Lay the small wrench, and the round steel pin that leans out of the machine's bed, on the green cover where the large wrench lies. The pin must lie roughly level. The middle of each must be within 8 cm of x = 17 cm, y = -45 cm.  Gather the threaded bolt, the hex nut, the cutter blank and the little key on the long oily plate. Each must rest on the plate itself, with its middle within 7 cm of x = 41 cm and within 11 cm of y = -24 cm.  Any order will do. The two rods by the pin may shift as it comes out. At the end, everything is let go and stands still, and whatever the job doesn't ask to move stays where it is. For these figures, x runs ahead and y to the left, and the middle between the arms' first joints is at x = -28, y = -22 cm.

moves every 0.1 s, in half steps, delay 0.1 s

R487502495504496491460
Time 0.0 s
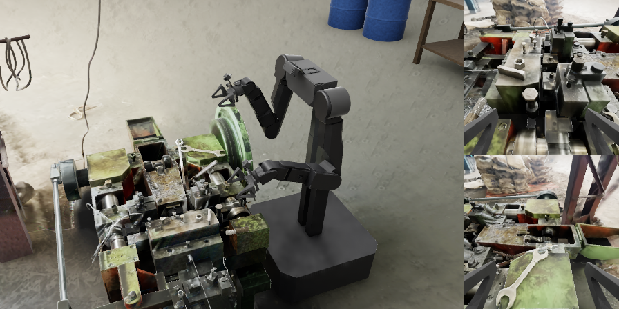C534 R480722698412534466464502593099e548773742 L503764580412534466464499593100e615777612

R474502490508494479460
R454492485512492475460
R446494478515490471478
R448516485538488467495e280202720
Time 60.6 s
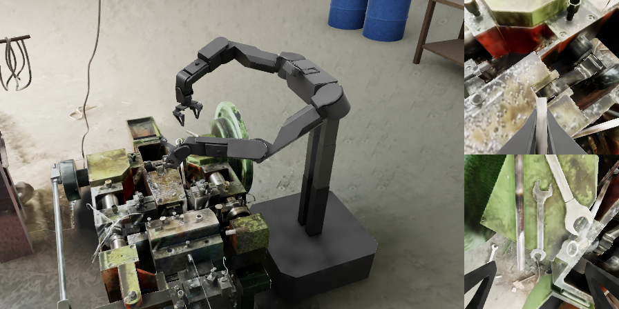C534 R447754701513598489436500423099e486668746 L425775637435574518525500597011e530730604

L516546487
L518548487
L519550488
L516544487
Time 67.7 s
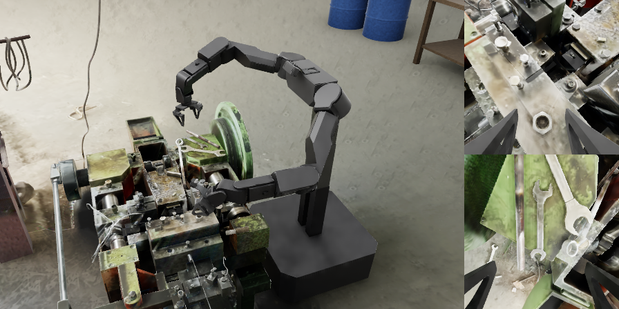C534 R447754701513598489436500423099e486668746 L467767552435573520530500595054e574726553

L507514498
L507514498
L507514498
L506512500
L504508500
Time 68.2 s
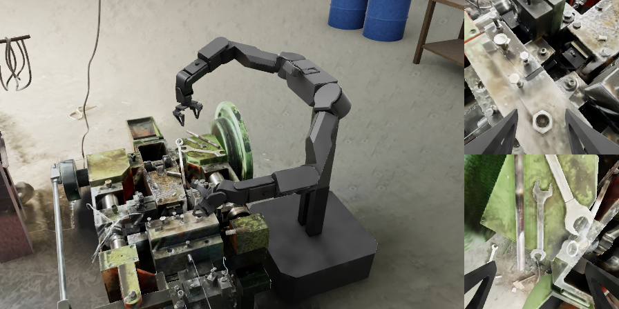C534 R447754701513598489436500423099e486668746 L468768552436574520530500595054e574726553

L503504499
hold
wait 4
L502508501
L506516500
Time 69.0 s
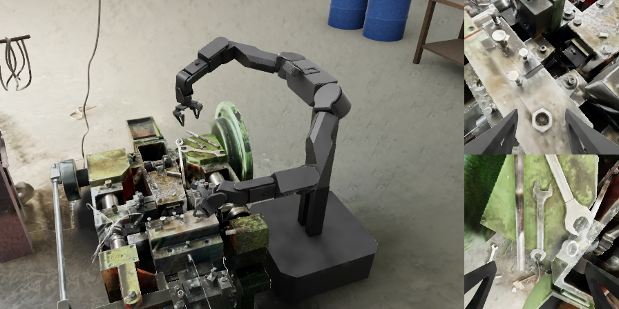C534 R447754701513598489436500423099e486668746 L468769552436574520530500595054e575726553

L506524500
L504526500
L502520501
L498516506
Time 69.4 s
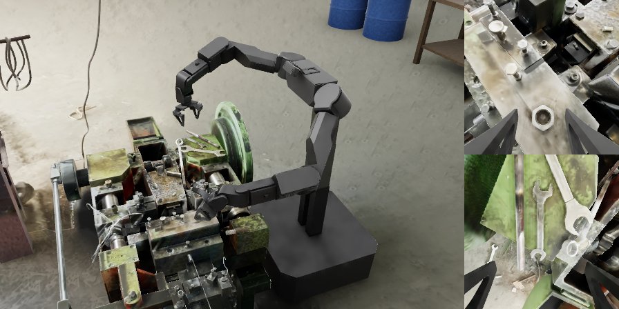C534 R447754701513598489436500423099e486668746 L469773551436574519529500596054e575727553

L496518509
L497518507
L496518511
L492514514
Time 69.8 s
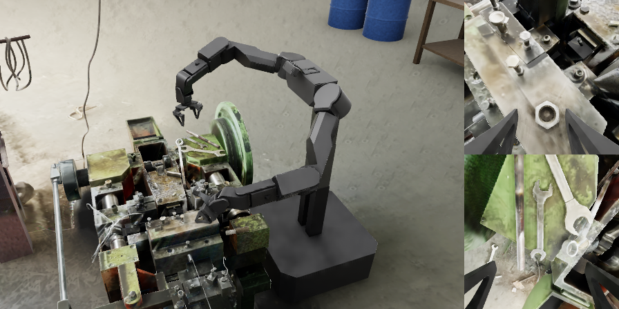C534 R447754701513598489436500423099e486668746 L470776550436574518529501596054e575727553

L492506516
L492502516
L492500514
L492500514
L492500514
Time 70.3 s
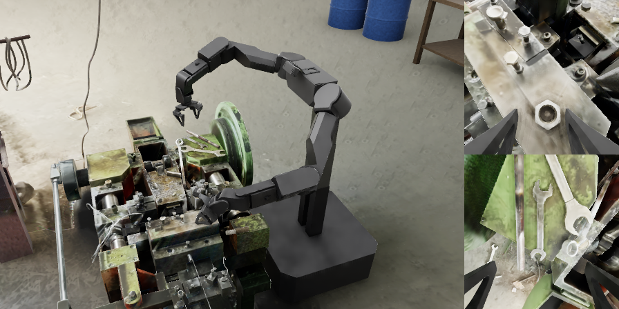C534 R447754701513598489436500423099e486668746 L470777550436575519529501596054e575727554

L493500512
L495498507
hold
hold
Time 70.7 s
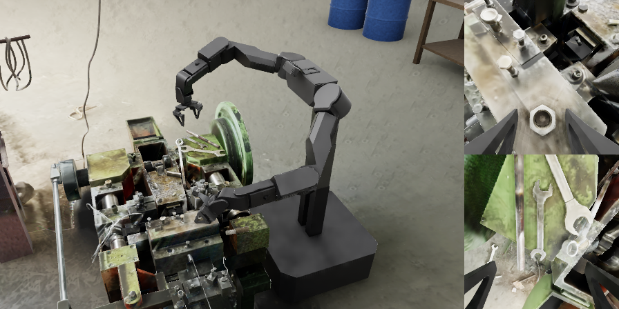C534 R447754701513598489436500423099e486668746 L469777552436574520529500596054e574728554

hold
L499498502500500500460
L499498502500500500460
L497498501500502500461
L499498502500502500475
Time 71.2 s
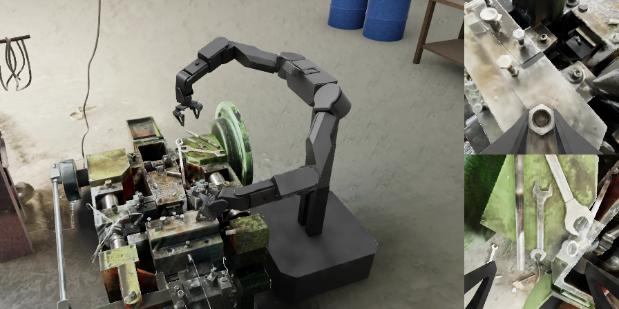C534 R447754701513598489436500423099e486668746 L469777552436574520530500595026e574728554

L498498499500500500475
L498500499500500500475
L498486499
L500476500
L500446500
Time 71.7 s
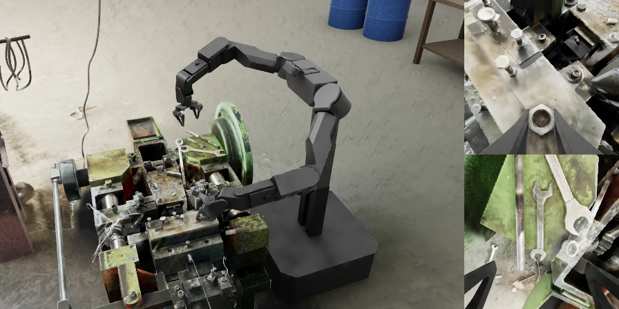C534 R447754701513598489436500423099e486668746 L470777552438575520530499595026e574727554

L499418497
L495426496497500507490
L491442490496500509490
L496470494498502506490
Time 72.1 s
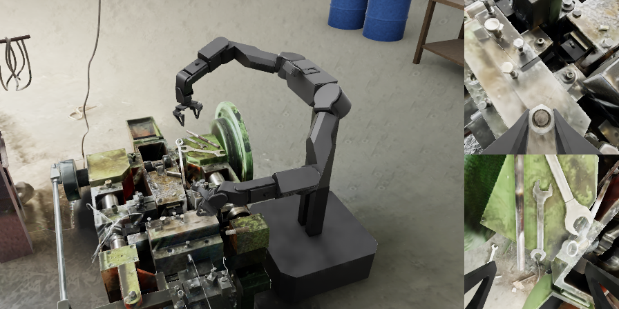C534 R447754701513598489436500423099e486668746 L470770552439577520529499596026e575726553

L498478495
L497478492
L497478492
L498480493
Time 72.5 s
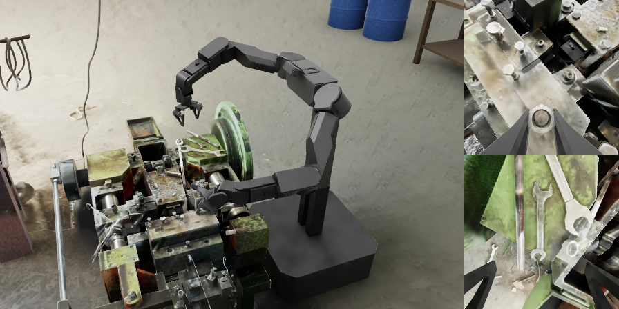C534 R447754701513598489436500423099e486668746 L470769552438576520530499595026e575726553

L500486496
L498492499
L497496501
hold
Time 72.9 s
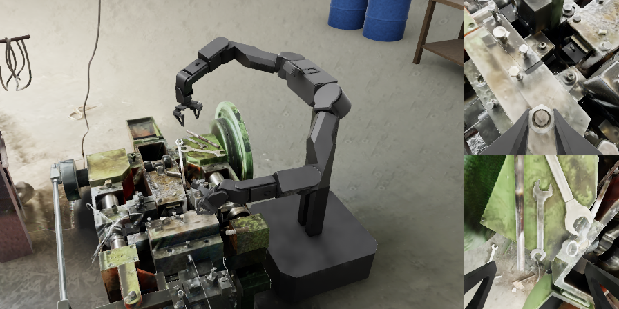C534 R447754701513598489436500423099e486668746 L470767551438576520530500595026e576725552

hold
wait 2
L492488514
L483476528
L471462549499500502490
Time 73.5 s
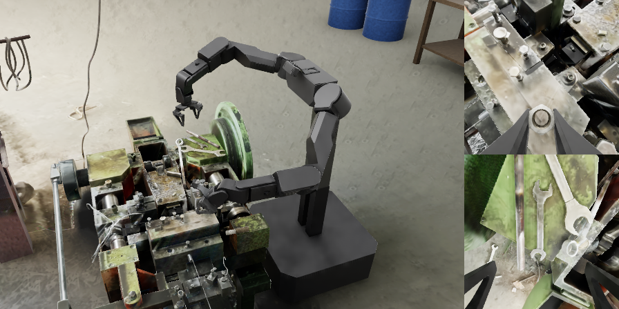C534 R447754701513598489436500423099e486668746 L470766552438576519529500596026e575725553

L461456562
L458460578502504505490
L458464576
L462472573502502501490
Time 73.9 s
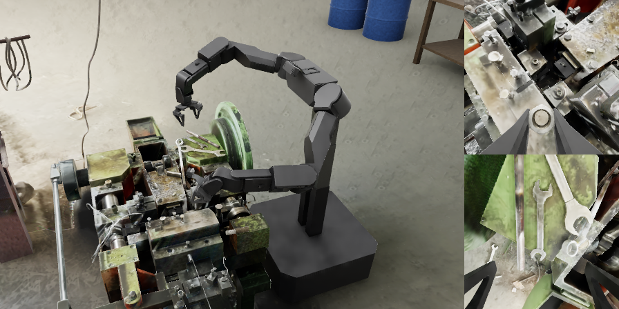C534 R447754701513598489436500423099e486668746 L463759562437576518527500596026e570726555

L460476572
L457486576499502502490
L458494576
L462508578498500499490
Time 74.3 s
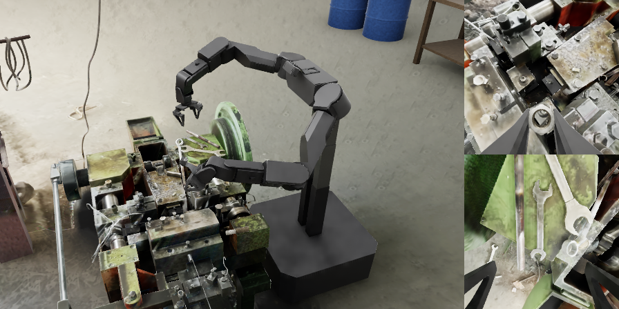C534 R447754701513598489436500423099e486668746 L455754574436575518526499597026e564728560

L461514575
L463522576
L462526571e457520546
L464534566499498497490e460522549
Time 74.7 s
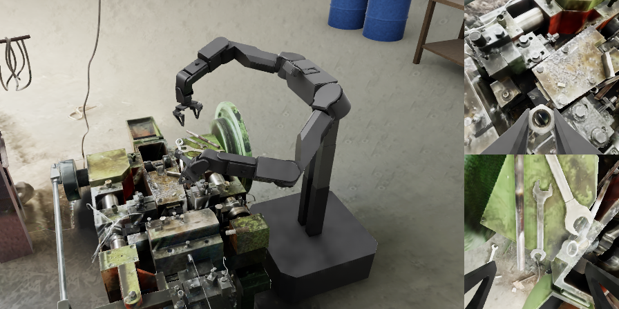C534 R447754701513598489436500423099e486668746 L448755587435574517527501596026e556730567

L465544564
L470552557500498494490
L472558551498496493490
L470556557498496493490
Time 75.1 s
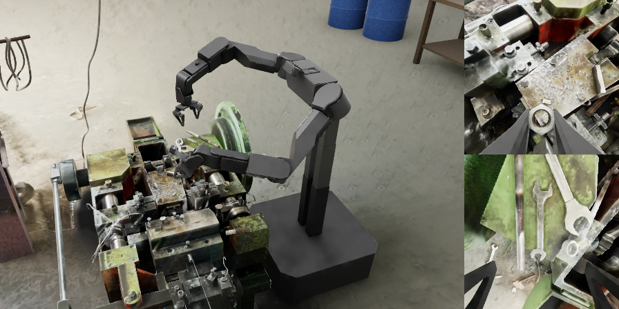C534 R447754701513598489436500423099e486668746 L441760598434573517524500597026e549732575

L468550561
L467548560
L466544556
L469546554498496495490
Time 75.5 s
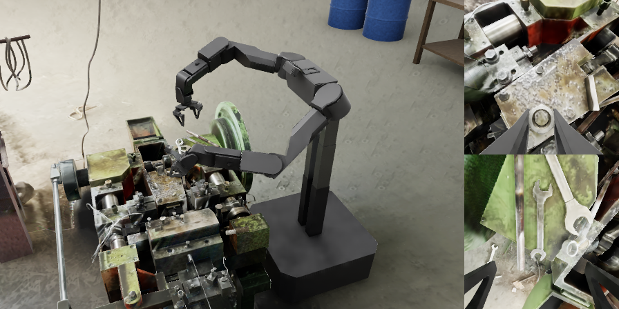C534 R447754701513598489436500423099e486668746 L434766610434573517524499597026e542733584

L471548555498496495490
L472552556498498495490
L473554550496498494490
L485544529496498494490
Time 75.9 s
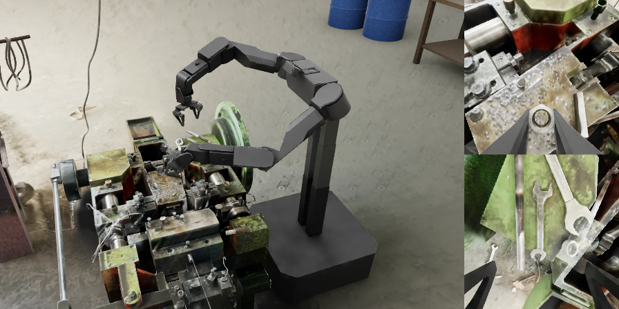C534 R447754701513598489436500423099e486668746 L427772621433573517523499597026e536731593

L505548510497498492490
L514550497498498495490
L519558494496498494490
L520560497496498494490
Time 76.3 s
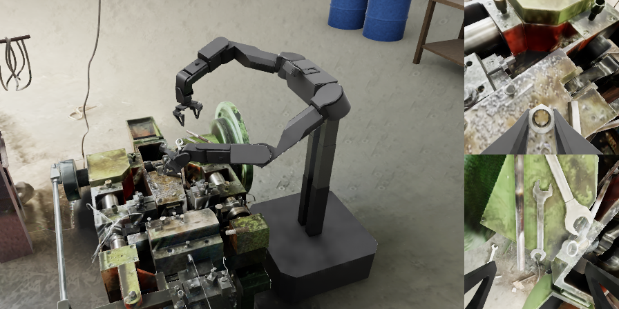C534 R447754701513598489436500423099e486668746 L426774623433572516523499597026e534731596

L524564498497498492490
L523558496497498492490
L520548497496500494490
L520546497496500494490
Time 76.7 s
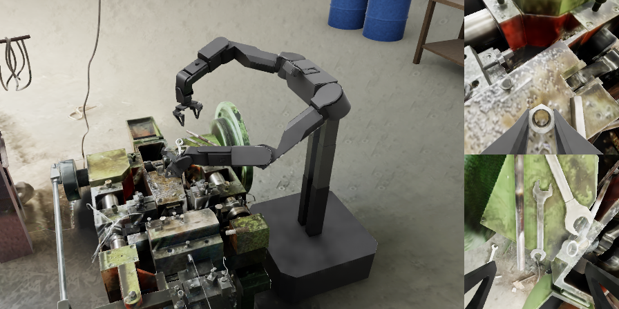C534 R447754701513598489436500423099e486668746 L428779623433573516522499597026e535733597

L521548495498498493490
L521548495498498495490
L520542493496498494490
L518538492496500494490
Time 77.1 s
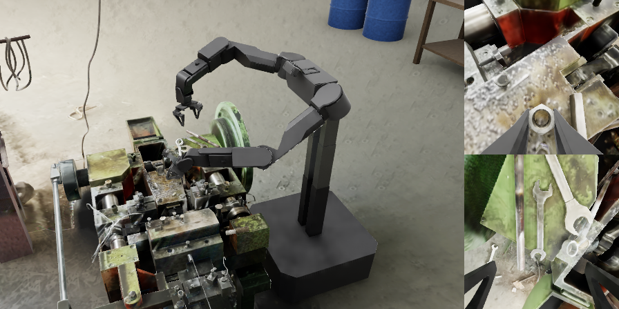C534 R447754701513598489436500423099e486668746 L429782624433573516522499598026e535734597

L514530492496500494490
L514528492498500495490
L514528492498500495490
L514528492498498495490
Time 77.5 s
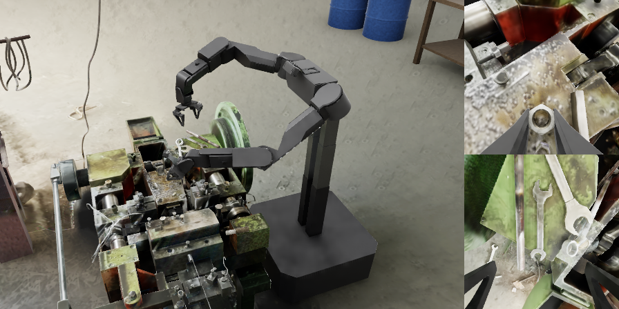C534 R447754701513598489436500423099e486668746 L429782624433573516522499598026e536735597

L511526493498498495490
L508520497
L503508497
hold
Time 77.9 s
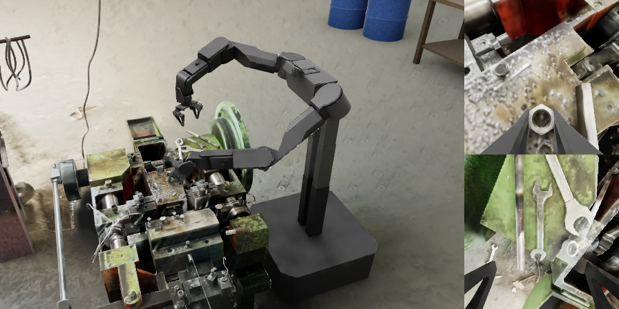C534 R447754701513598489436500423099e486668746 L430786623435574515521499598026e536735597

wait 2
L501500503500500500521
L501500503500500500521
L499498502500500500519
hold
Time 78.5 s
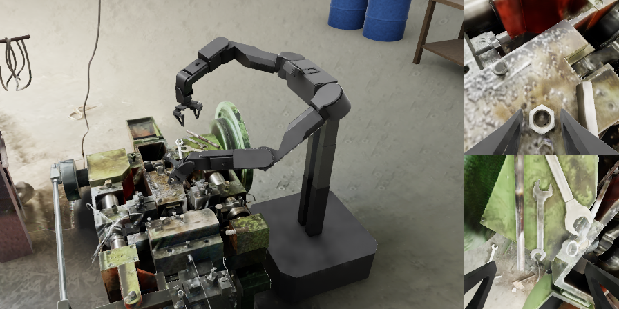C534 R447754701513598489436500423099e486668746 L431786623435575515521499598045e536735597

hold
L499496504
L499498502
L499478502
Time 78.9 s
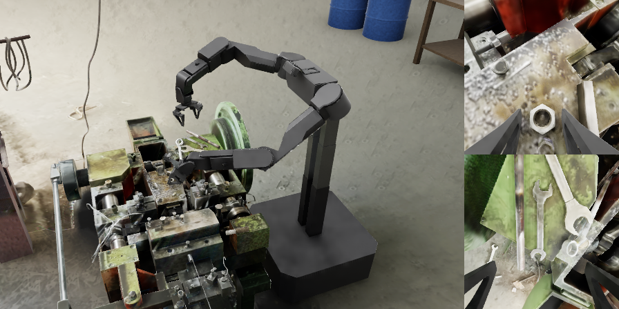C534 R447754701513598489436500423099e486668746 L431786622435575515521499598045e536735597

L499460502
L499432491
L503420482502500505500
L507418458502496507500
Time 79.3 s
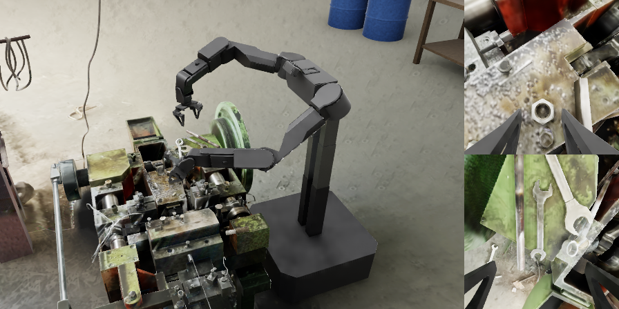C534 R447754701513598489436500423099e486668746 L433780620438577513521501598045e538735593

L513422447502494507500
L519432445502492505500
L520444448505492504500
L525454452505494504500
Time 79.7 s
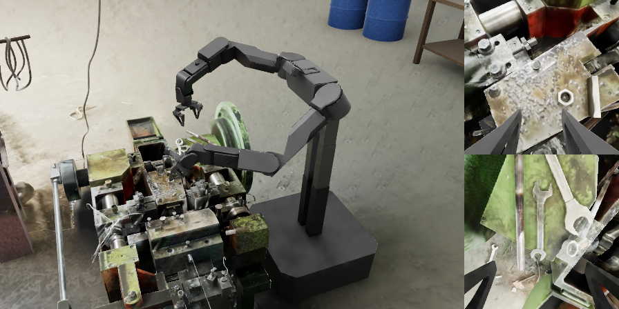C534 R447754701513598489436500423099e486668746 L436768609437577509515501599045e543735585

L528460449503494503500
L529462445503494503500
L529462445503492503500
L531464446503492503500
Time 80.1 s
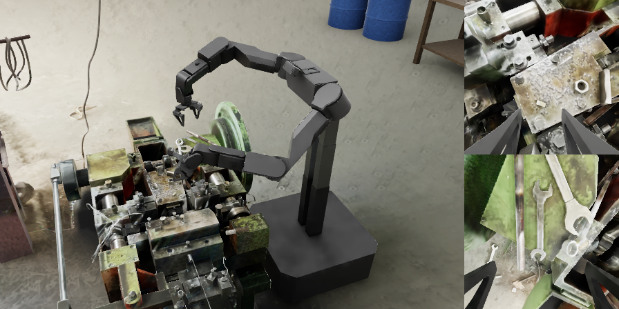C534 R447754701513598489436500423099e486668746 L442763598436577505510501599045e549735578

L535466447503494503500
L536470445502492501500
L538470444502492501500
L539472448503492503500e541512475
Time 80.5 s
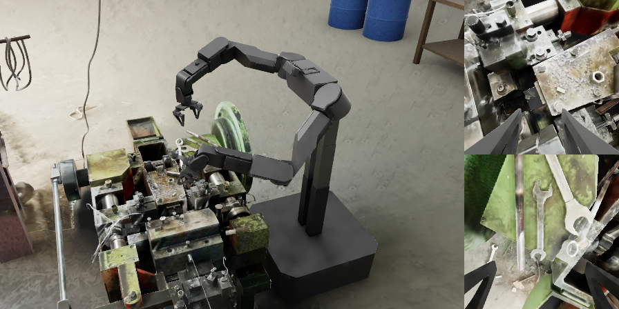C534 R447754701513598489436500423099e486668746 L449758586437578502504501600045e556736571

L543474448503492503500e543514476
L545480449501492503500
L548480447501492503500
L550482448501492503500
